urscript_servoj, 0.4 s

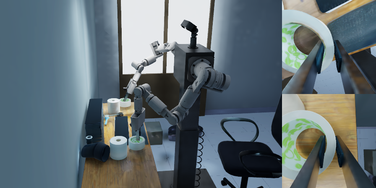R joints -50 19 29 -107 50 55 43, 432 -526 61, 46 -1 -89, -1 -100 1, 17. L joints -107 -115 131 -92 8 121 -17, 374 167 59, -1 0 -100, -42 -91 0, 17. Camera 523 1713 928, -10 -93 -34, -99 11 0
servoj([-0.8760, 0.3400, 0.4996, -1.8613, 0.8744, 0.9548, 0.7580]) # right
rq_move(209) # right
servoj([-1.8657, -2.0049, 2.2791, -1.6080, 0.1328, 2.1198, -0.3051]) # left
rq_move(210) # left

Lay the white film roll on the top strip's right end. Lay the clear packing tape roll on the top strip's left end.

servoj([-0.6159, 0.6127, 0.1309, -2.0020, 0.6282, 1.1714, 1.1990]) # right
rq_move(255) # right
servoj([-2.1805, -2.0192, 2.4404, -1.0832, -0.2098, 1.7907, -0.5502]) # left
rq_move(255) # left
